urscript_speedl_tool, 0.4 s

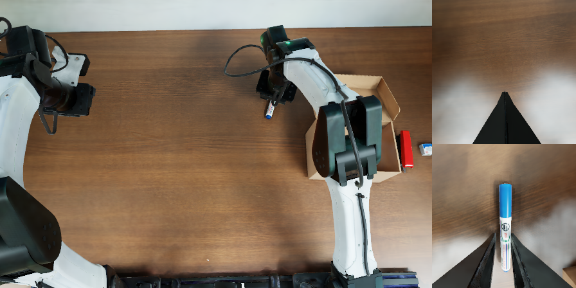R 172 776 438, 5 99 14, 94 0 -33, 25. L -303 628 334, 4 95 32, 100 -1 -9, 0. Camera 791, 1 94 35, 100 -1 0

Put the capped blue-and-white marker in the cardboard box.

speedl(in_tool([0.009, -0.001, -0.045, 0.02, 0.05, 0.01]), a=5) # right
rq_move(255) # right
speedl(in_tool([0.000, 0.000, 0.000, 0.00, 0.00, 0.00]), a=5) # left
rq_move(255) # left
